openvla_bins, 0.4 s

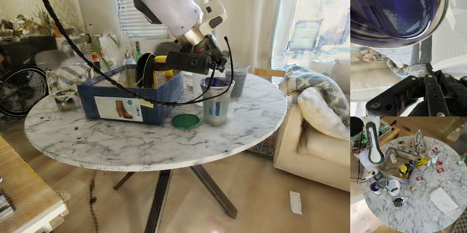R 149 -158 612, 58 34 74, -67 -31 67, 6. Camera 280, -5 -89 -46

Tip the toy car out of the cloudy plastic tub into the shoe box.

127 116 122 127 129 130 1
